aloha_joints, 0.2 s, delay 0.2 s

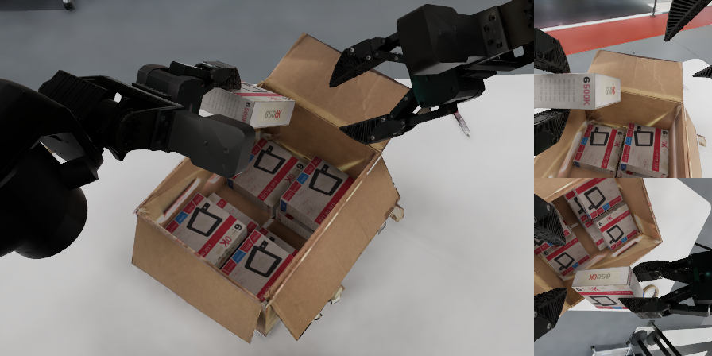R joints -56 -58 37 -113 -12 29 71, 515 -152 335, 28 61 -74, 91 9 41, 50. L joints -81 39 -79 -113 -5 35 -46, 570 -21 295, 52 -50 -69, -61 35 -71, 37. Camera 156 -13 838, 48 -7 -88, -14 -99 0
[-1.407, 0.674, -1.386, -1.964, -0.094, 0.604, -0.810, 0.39, -0.973, -1.014, 0.654, -1.966, -0.216, 0.514, 1.238, 0.53]

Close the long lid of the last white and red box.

[-1.449, 0.592, -1.471, -1.974, -0.219, 0.672, -0.843, 0.21, -0.975, -1.018, 0.650, -1.967, -0.216, 0.515, 1.238, 0.53]
